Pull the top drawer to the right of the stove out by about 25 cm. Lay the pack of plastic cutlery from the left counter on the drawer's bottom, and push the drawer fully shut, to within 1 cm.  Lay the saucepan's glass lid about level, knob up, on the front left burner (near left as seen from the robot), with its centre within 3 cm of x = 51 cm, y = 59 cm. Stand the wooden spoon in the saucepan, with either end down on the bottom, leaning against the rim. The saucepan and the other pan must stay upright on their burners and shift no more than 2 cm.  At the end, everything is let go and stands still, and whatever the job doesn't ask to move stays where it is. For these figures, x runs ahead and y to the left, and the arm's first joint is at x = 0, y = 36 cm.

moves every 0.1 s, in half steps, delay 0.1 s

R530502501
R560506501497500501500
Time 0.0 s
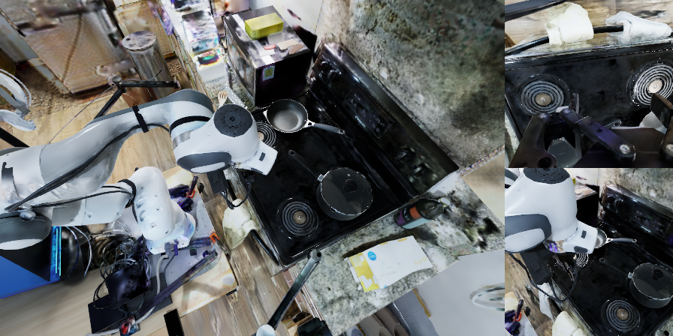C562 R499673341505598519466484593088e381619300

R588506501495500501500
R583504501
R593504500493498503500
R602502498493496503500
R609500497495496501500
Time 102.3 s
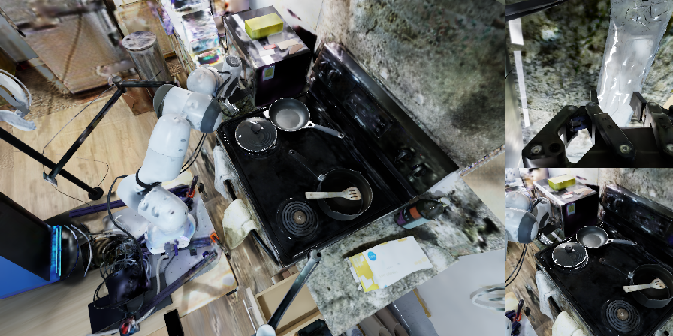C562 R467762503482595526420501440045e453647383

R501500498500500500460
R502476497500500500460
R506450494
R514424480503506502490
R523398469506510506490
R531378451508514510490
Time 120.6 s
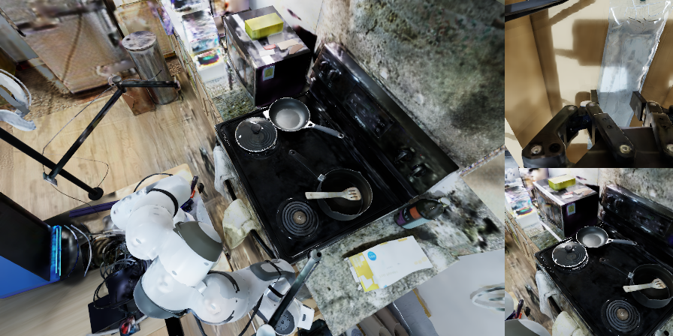C562 R547791245524596513457499590045e463643265

R508496495501502491516
R506496494500500493516
R502496497500500496510
R499494497
R500494500
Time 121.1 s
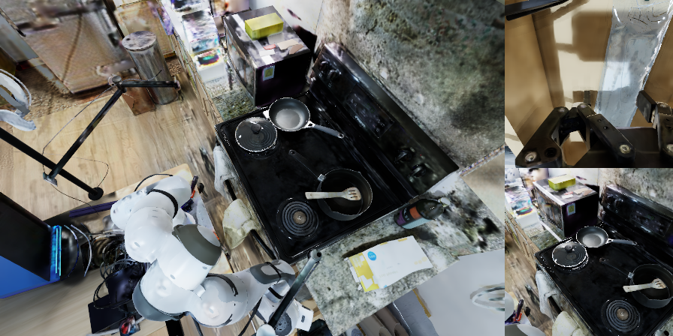C562 R548792244528595513458499591061e462644264

R500494500
R499496502
R497496501
R497496501
R497496501
R497496501
R486462496498504496500
R475426492495508492500
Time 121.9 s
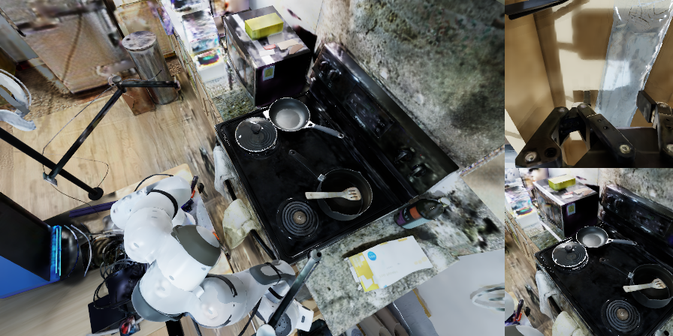C562 R548791244529595513458500591061e461643264

R452402483493516484500
R427390478490520478500
R401396474488526474500
R387408475486530473500
R383422477484532472500
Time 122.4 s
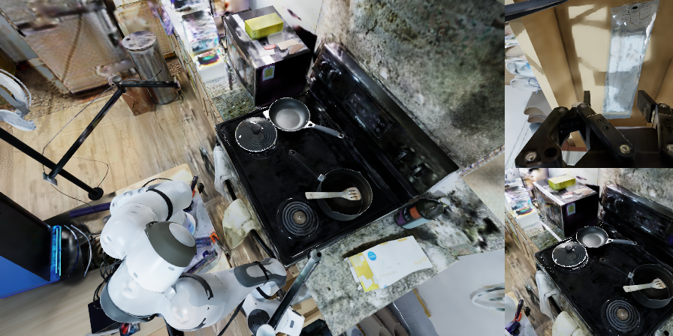C562 R542775239543590504470509595061e448635263

R387432479483534469500
R421452492489524479500
R454472503494512487500
R490482508497502493500
R510486506
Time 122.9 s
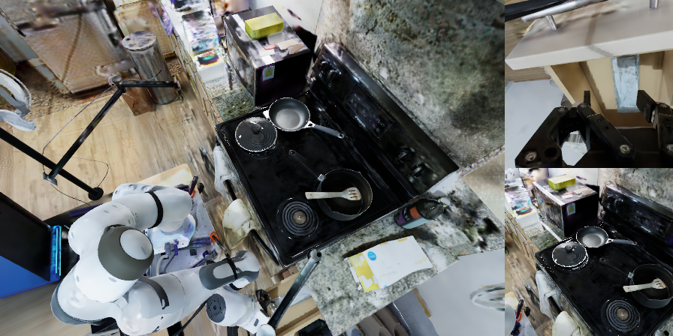C562 R525766235554584489490519598061e429631261

R514488504
R511490502
R507492500
R504496500
hold
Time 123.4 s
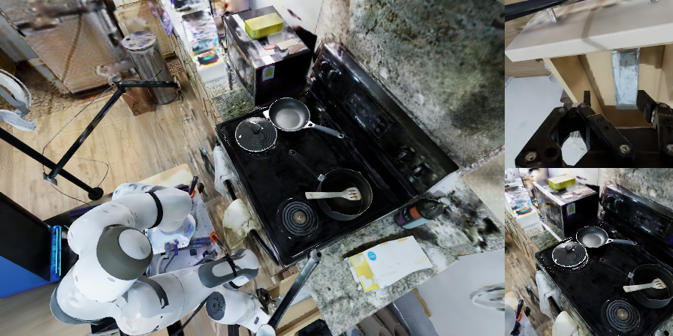C562 R526765235555583489488521597061e429631261

hold
hold
hold
hold
hold
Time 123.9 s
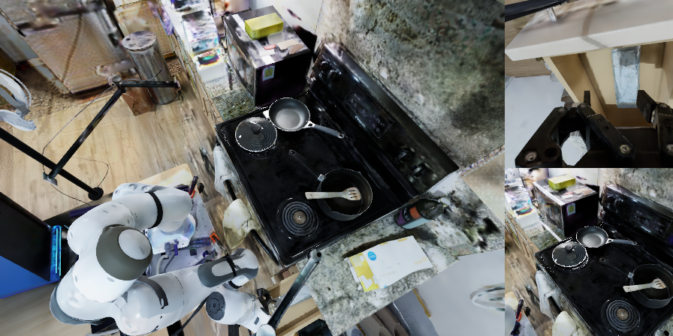C562 R526765235556582489489521597061e428630261

hold
hold
R471490494502500504481
R444478488502500508481
R419468484505500512484
R426472488505498512494
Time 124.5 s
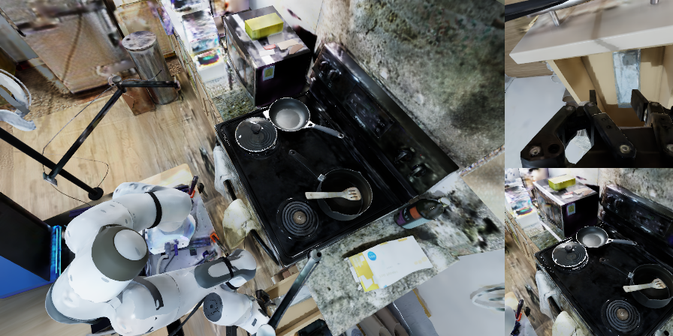C562 R524764234556582489490520597044e426630262

R417478488504498516477
R413488490505496519477
R404492489506496522477
R423492492503496518484
R424510487503496518474
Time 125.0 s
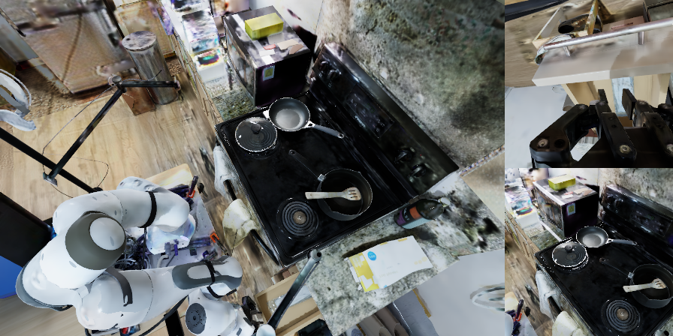C562 R509761230551586492489516598022e415624268

R427528487505494519481
R421542483506492522484
R438534484503492518493
R450548479502490515500
R462562477502488515500
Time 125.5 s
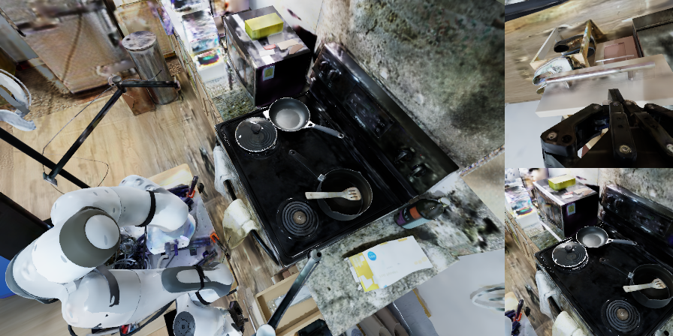C562 R495767228543590495488512599000e413623269

R466578475502486515500
R482564480502486513500
R502574485504486509500
R515584490504486509500
R523596493504486509500
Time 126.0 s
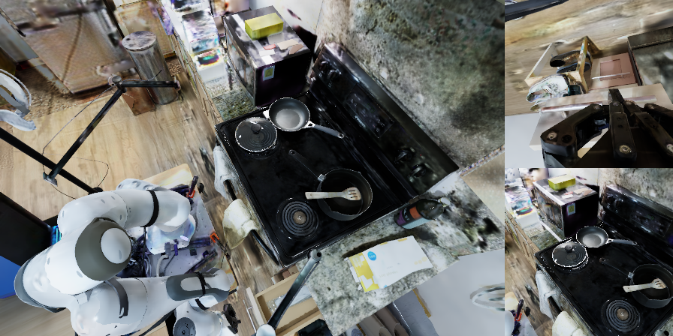C562 R490778226536593497483509598000e419627265

R539578500503488507500
R554554504501492503500
R559532507
R556518508
R565512513499500497500
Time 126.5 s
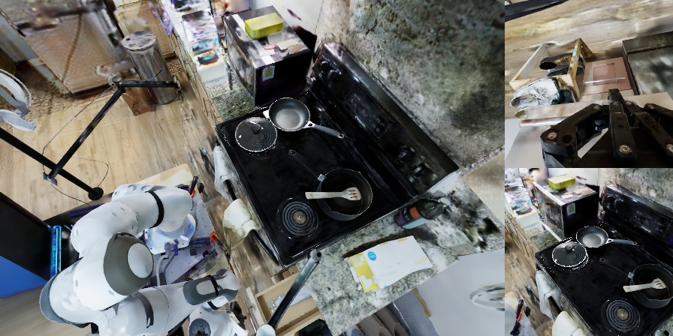C562 R496787229533594501478507597000e427633259

R573512518501502494500
R590510528504502489500
R607512536506502485500
R602510533506502485500
R609510537506502485500
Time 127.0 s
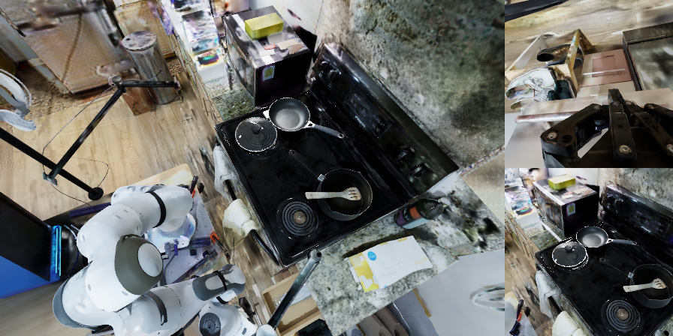C562 R505787233536593501478507597000e432635258

R612510539506504485500
R600510532505504487500
R607508536506504485500
R610508538506502485500
R599508533505502487500
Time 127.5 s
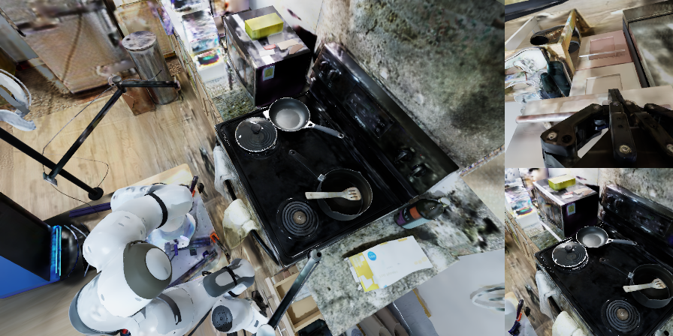C562 R519788239543590503479506598000e436640255

R605508535506504485500
R610508538506504485500
R599508533505504487500
R604508536505504487500
R610508538506504485500
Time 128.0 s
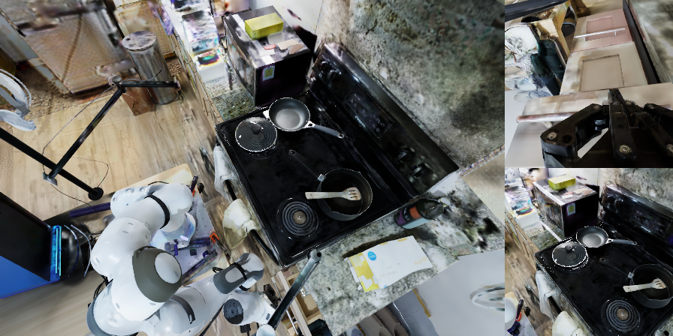C562 R532788245549587505480505598000e441645253

R599508533505504487500
R599508533505504487500
R597508532505504487500
R595508531505504487500
R594506530504504489500
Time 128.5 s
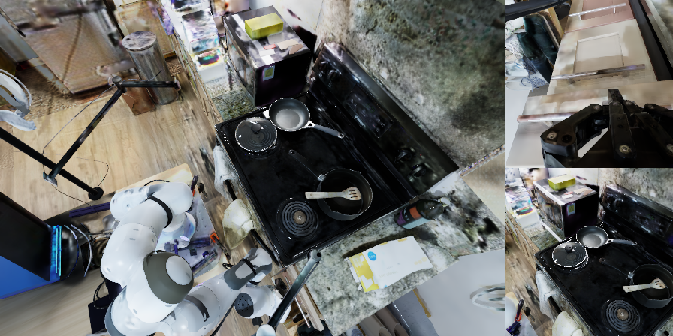C562 R545788251555583507481504598000e447651251

R588506529503504490500
R582506526503502490500
R573506522501502494500
R565506520503502495500
R552506515
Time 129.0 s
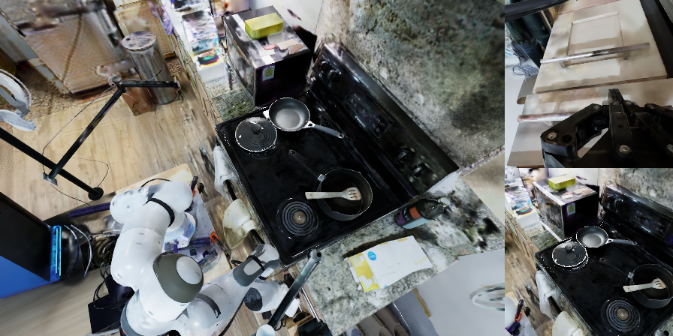C562 R555788256558581509481504598000e452655251

R542504508
R534504506
R532502505
R506498494
R478496482
R478496482
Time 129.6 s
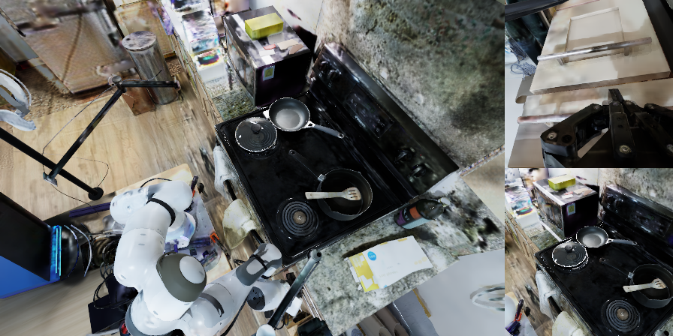C562 R557789256559580508482503598000e452657251

R459492475501502498534
R445492479500500500534
R436492483499496502531
R445492491497494501522
R449490495497494501540
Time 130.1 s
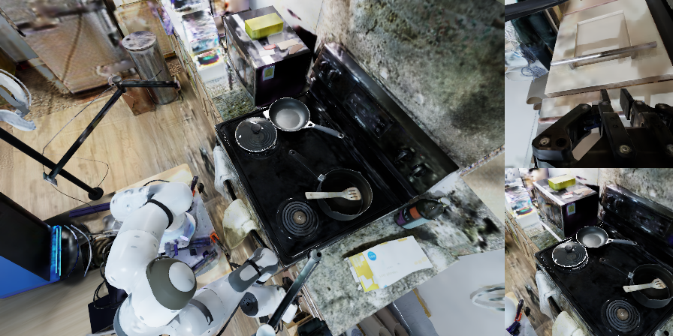C562 R553787251560579507485502599025e447656249

R454488498496492502540
R456488499496492502540
R459488499496492502540
R459488499498492503533
R462488498498494503525
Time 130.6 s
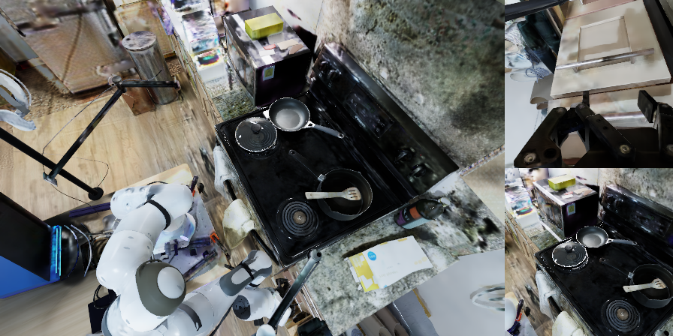C562 R548786249561579507486502599067e442655247

R461490500497492505516
R461490500497492505508
R466494503497492505500
R469496505497492505500
R474498508497492505500
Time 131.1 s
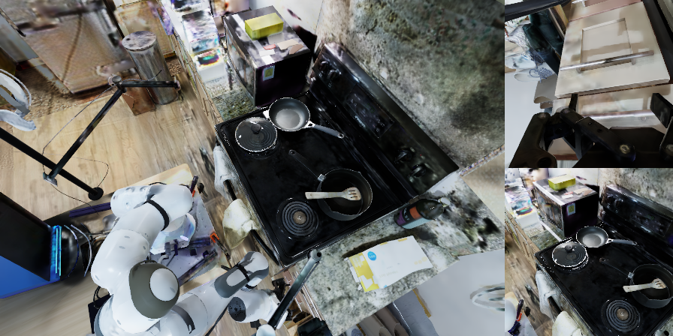C562 R545784247562578506486503599088e438654247

R476498509497490505500
R477498507497490505500
R478498506497492505500
R481498505499494506500
R484500504500494504500
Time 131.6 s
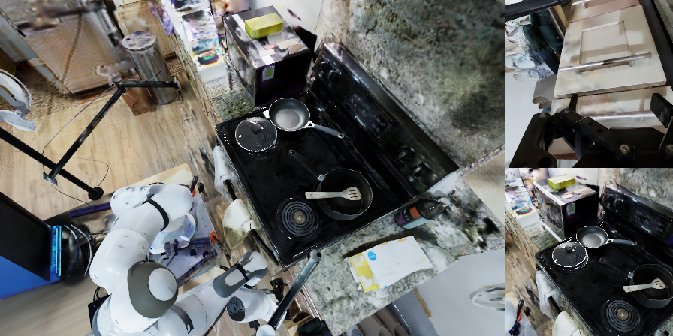C562 R544784248561579507484504599088e438653247

R489500503
R496500500
hold
R504502500
R504502500
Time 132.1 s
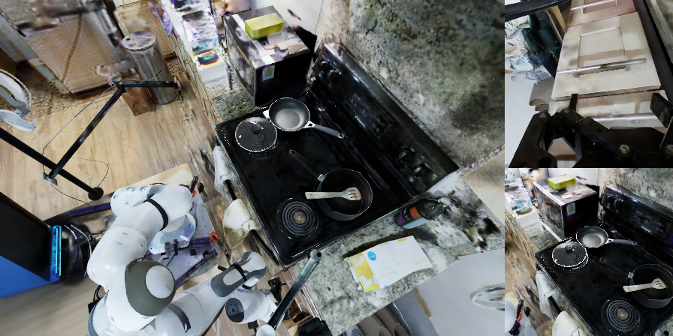C562 R541784248559580508482504598088e437651248

R504502500
R504502500
R504502500
R504502500
R504502500
R504502500
R504502500
R504502500
R504502500
R504502500
R504502500
R504502498
R504500498
R503500495
R502500497
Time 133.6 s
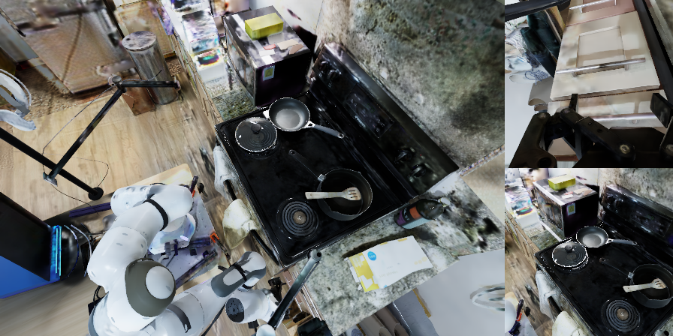C562 R542784248559580508482503598088e437652248

hold
hold
hold
hold
hold
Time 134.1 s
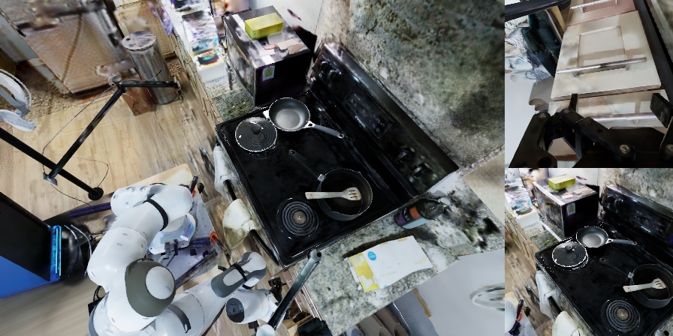C562 R542784248559580508482503598088e437652248

done
